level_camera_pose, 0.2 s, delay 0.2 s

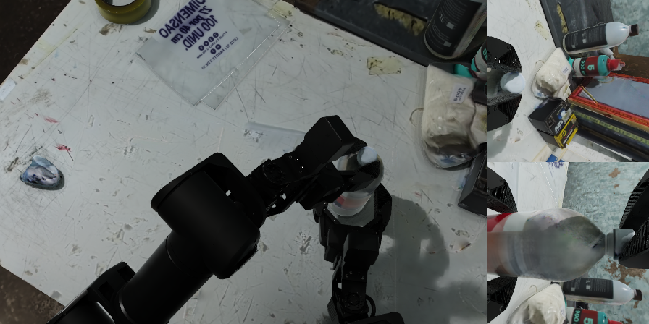R 199 1025 372, 14 21 97, 99 0 -14, 77. L 197 883 356, 73 53 44, 51 0 -86, 29. Camera 1113, 0 93 36, 100 0 0
R550756343514521597599500486077 L549721339573553544551500414029

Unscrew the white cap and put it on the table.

R550756343514521597599500486036 L549718340572553545553500415000
